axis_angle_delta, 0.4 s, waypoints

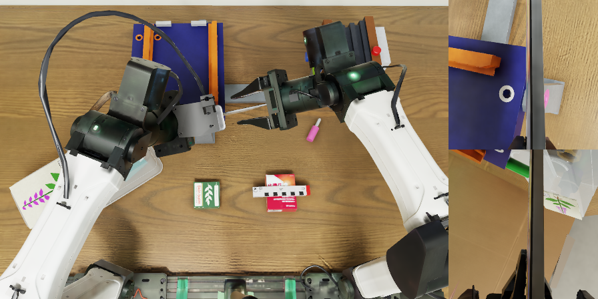R 318 -4 263, 0 86 -50, -90 -22 -38, 42. L 302 89 245, 43 -42 -80, -90 -22 -37, 2. Camera 22 31 890, 33 -1 -94, 0 -100 1

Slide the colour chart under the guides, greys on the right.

right position: -0.1 -5.5 2.9; rotation: -0.09 -0.77 -0.63 3.2; gripper: 4.3
left rotation: -0.42 -0.85 -0.32 0.1; gripper: 0.0
